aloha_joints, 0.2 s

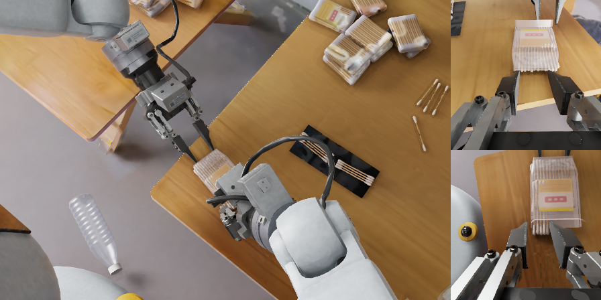R joints -10 34 -60 106 37 -30 -23, 362 -74 23, 11 51 -85, 97 -22 0, 28. L joints 12 -51 58 -67 -40 -22 54, 408 26 8, -17 -86 -49, -98 19 0, 36. Camera 126 -257 974, 30 24 -92, 63 -77 0
[0.208, -0.887, 1.013, -1.161, -0.692, -0.378, 0.950, 0.37, -0.169, 0.589, -1.051, 1.849, 0.648, -0.530, -0.399, 0.28]

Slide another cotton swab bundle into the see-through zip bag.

[0.208, -0.887, 1.013, -1.161, -0.692, -0.378, 0.950, 0.37, -0.265, 0.509, -1.048, 1.751, 0.648, -0.150, -0.425, 0.27]
